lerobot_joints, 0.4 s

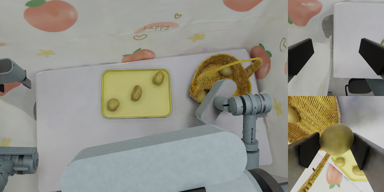R joints 108 -100 -91 -123 -11 102 129, 299 -257 130, 28 -2 -96, -69 70 -21, 55. L joints -134 -86 104 -111 -11 132 -17, 458 412 212, -2 1 -100, -4 -100 -1, 88. Camera 146 7 1058, 22 -4 -98, -19 -98 0
{"right_j1.pos": 107.7, "right_j2.pos": -99.9, "right_j3.pos": -91.5, "right_j4.pos": -123.4, "right_j5.pos": -10.8, "right_j6.pos": 101.7, "right_j7.pos": 129.2, "right_grip.pos": 63, "left_j1.pos": -134.0, "left_j2.pos": -86.1, "left_j3.pos": 104.1, "left_j4.pos": -111.0, "left_j5.pos": -10.9, "left_j6.pos": 131.6, "left_j7.pos": -16.8, "left_grip.pos": 100}

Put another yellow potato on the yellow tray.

{"right_j1.pos": 114.1, "right_j2.pos": -103.7, "right_j3.pos": -105.2, "right_j4.pos": -115.9, "right_j5.pos": -17.2, "right_j6.pos": 105.7, "right_j7.pos": 135.8, "right_grip.pos": 56, "left_j1.pos": -133.6, "left_j2.pos": -86.0, "left_j3.pos": 104.2, "left_j4.pos": -111.3, "left_j5.pos": -10.9, "left_j6.pos": 131.5, "left_j7.pos": -16.8, "left_grip.pos": 100}
